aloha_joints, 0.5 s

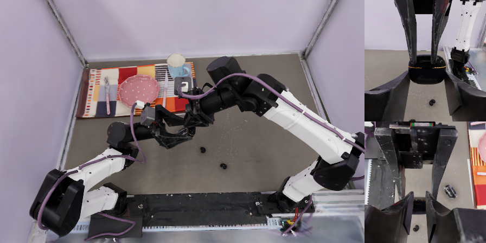R joints 52 86 100 -54 -30 -23, 179 39 331, -1 84 -55, 100 -1 -2, 20. L joints -29 64 23 70 58 -26, 174 39 288, 1 -97 25, -100 -1 2, 54. Camera -179 29 951, 50 3 -87, -1 -100 -5
[-0.509, 1.122, 0.401, 1.218, 1.005, -0.446, 0.61, 0.914, 1.495, 1.740, -0.935, -0.520, -0.402, 0.23]

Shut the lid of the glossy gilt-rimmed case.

[-0.509, 1.122, 0.401, 1.219, 1.005, -0.446, 0.15, 0.916, 1.483, 1.723, -0.926, -0.528, -0.398, 0.23]
